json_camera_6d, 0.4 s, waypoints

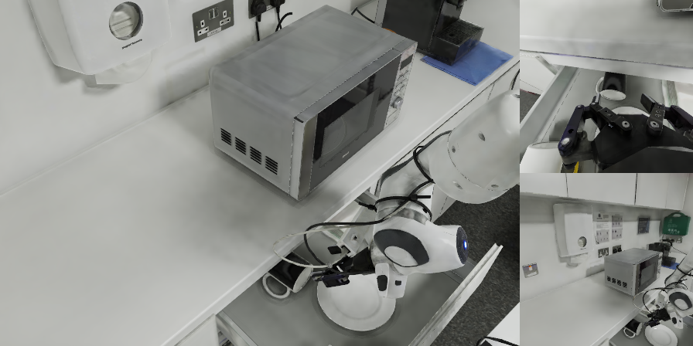R 143 211 1113, -67 24 70, 51 -54 67, 88. Camera 848, 0 -70 -71
{"arm": {"position": [0.143, 0.211, 1.113], "rotation": [-0.534, -0.811, -0.240, 0.511, -0.535, 0.672], "gripper": 0.088}}

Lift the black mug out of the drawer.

{"arm": {"position": [0.128, 0.227, 1.130], "rotation": [-0.478, -0.874, -0.092, 0.620, -0.409, 0.669], "gripper": 0.088}}
